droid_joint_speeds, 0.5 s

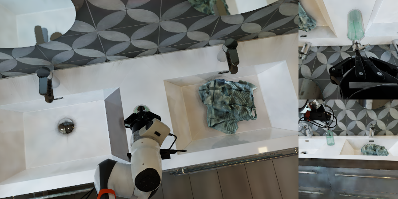R joints 5 -21 15 -157 32 184 -22, 524 128 319, 70 15 -70, -21 98 -1, 0. Camera 294 74 1375, 25 3 -97, 12 -99 0

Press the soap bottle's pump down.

[-0.26, -0.18, 0.11, 0.27, -0.23, -0.53, 0.17, 1.00]
